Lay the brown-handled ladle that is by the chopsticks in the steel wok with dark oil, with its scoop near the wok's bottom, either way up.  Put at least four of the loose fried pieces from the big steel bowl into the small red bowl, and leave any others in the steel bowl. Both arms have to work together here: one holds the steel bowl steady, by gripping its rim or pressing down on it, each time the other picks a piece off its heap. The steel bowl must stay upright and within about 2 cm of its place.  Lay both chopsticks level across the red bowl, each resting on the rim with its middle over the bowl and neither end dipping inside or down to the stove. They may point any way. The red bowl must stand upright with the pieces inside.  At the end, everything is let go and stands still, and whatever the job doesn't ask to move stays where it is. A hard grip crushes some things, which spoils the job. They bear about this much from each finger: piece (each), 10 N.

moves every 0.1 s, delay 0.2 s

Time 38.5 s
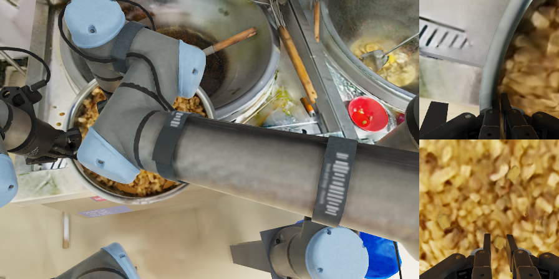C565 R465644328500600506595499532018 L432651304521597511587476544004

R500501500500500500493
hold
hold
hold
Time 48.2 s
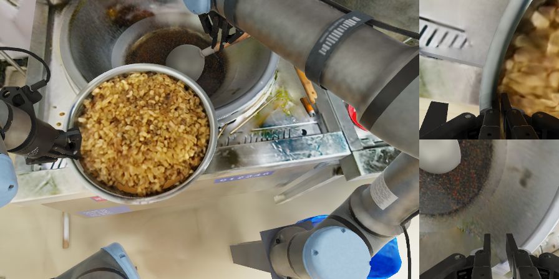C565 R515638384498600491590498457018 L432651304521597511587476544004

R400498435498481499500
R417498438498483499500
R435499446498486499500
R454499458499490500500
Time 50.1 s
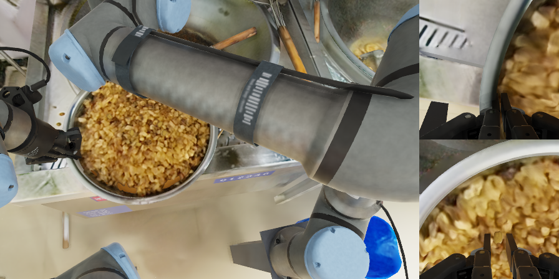C565 R463643347502599487595494471018 L432651304521597511587476544004

R500505500
R501504500
R501502500
R501501500500500500492
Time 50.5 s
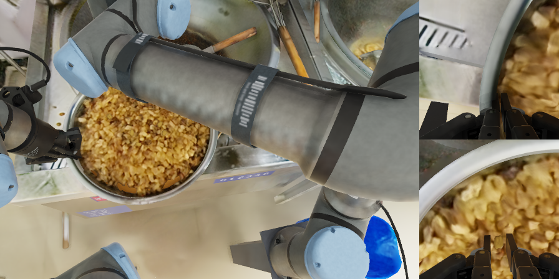C565 R463645346503599488595494471018 L432651304521597511587476544004

R501501500500500500492
R501501500500500500492
hold
hold
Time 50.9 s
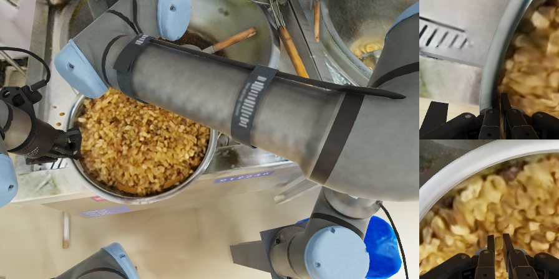C565 R463645346503599488595494471011 L432651304521597511587476544004

hold
R501494500
R501488500
R500483500
R499481501
R499481501
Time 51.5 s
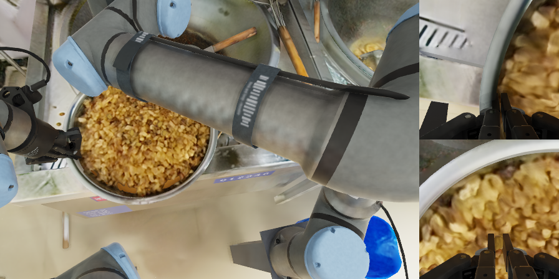C565 R463642346503599487595493471011 L432651304521597511587476544004

R499481501
R499482501
R499485501
R499490501
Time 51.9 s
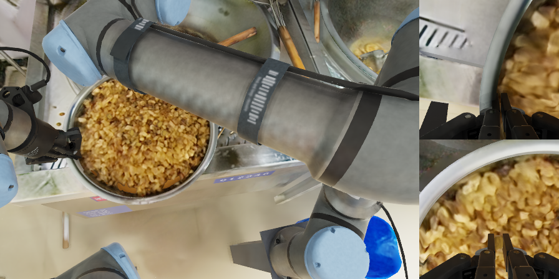C565 R463636346503599487595493471011 L432651304521597511587476544004

R499495501
R499497501
R500498500
hold
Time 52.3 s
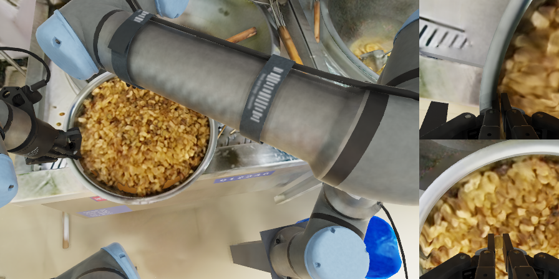C565 R463634346503599488595493471011 L432651304521597511587476544004

hold
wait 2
R512496506500503500500
R546487519501510500500
R595475533503520500500
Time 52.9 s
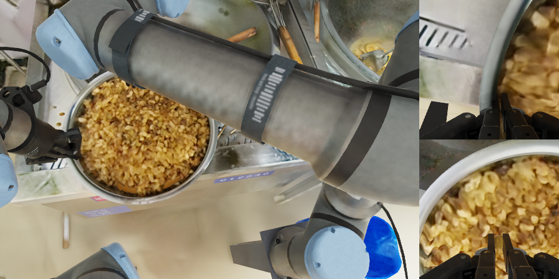C565 R464634347503599488595494470011 L432651304521597511587476544004

R639467536505529500500
R599477522504521500500
R610479511503524499500
R630482499504529499500
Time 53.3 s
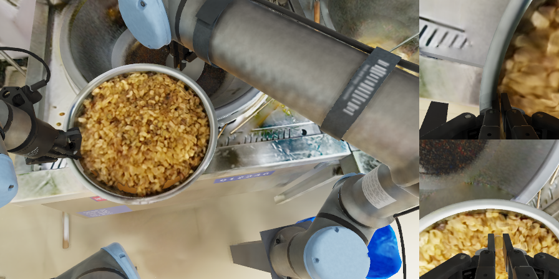C565 R504624358499600492583496444011 L432651304521597511587476544004

R615484497503525499500
R602489484504523499500
R599494474503524498500
R614494464504529499500
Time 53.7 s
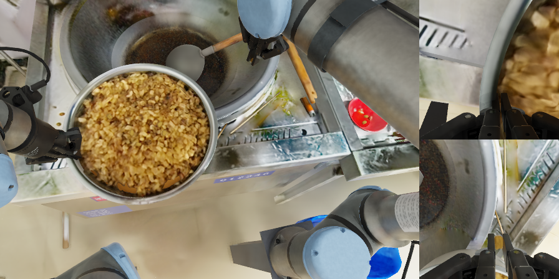C565 R540619357499600496564497423011 L432651304521597511587476544004

R569499473502518499500
R530500487501508500500
R507501497
hold
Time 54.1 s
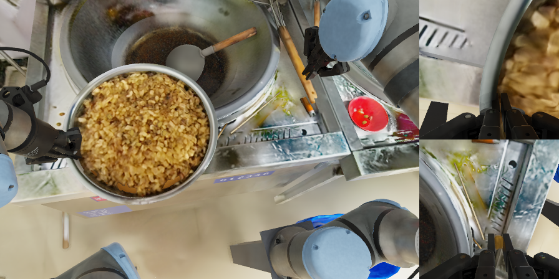C565 R571617347500600500541500409011 L432651304521597511587476544004

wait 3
R504505504500502500500
R516516517500507500500
R535534532500514500500
R558553544499521500500
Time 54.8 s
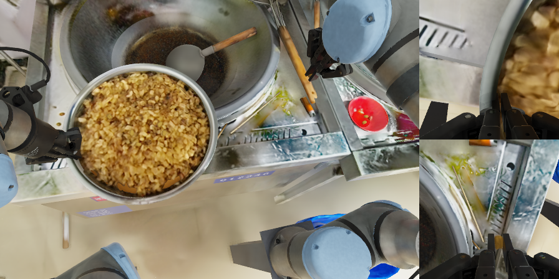C565 R573619349499600501538501407011 L432651304521597511587476544004

R580569545499525500500
R599581538499529500500
R612589524500530499500
R617591506500530499500
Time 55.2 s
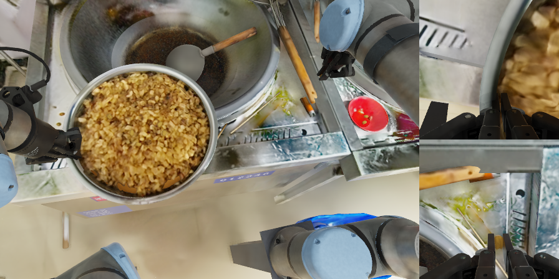C565 R599642365499600500509500400011 L432651304521597511587476544004

R612587489500528500500
R598577477499525500500
R575561474499519500500
R546539480499512500500
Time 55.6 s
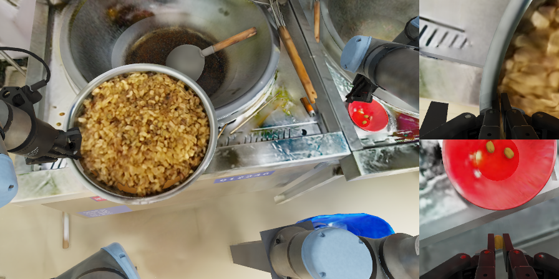C565 R641674364500600500472500404011 L432651304521597511587476544004

R520518490500505500500
R504505498
hold
hold
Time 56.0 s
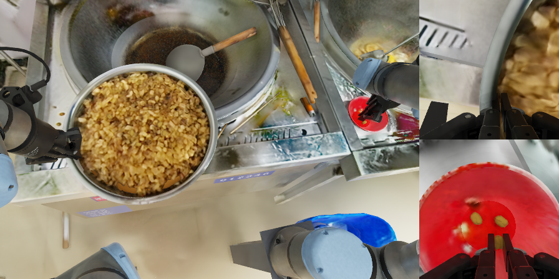C565 R652683360500600500462500407011 L432651304521597511587476544004

hold
R500501500500500500508
R500500500500500500508
R500499500500500500508
hold
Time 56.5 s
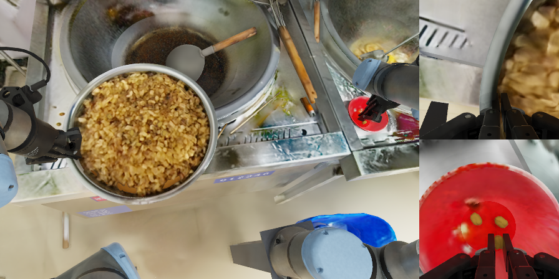C565 R652683360500600500462500407017 L432651304521597511587476544004

hold
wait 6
R500491502
R501468505
R502438507
